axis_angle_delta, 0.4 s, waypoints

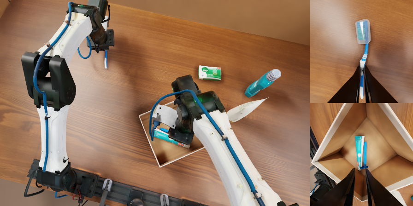R 244 -76 112, -13 10 -99, 98 -12 -14, 23. L 526 288 18, 15 5 -99, 32 -95 0, 10. Camera 145 -21 763, 26 6 -96, 25 -97 0

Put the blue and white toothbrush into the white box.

right position: 7.6 -1.9 5.7; rotation: 0.21 -0.66 0.72 9.9; gripper: 3.0
left position: 1.1 0.1 3.8; rotation: 0.05 -1.00 0.03 3.9; gripper: 0.0
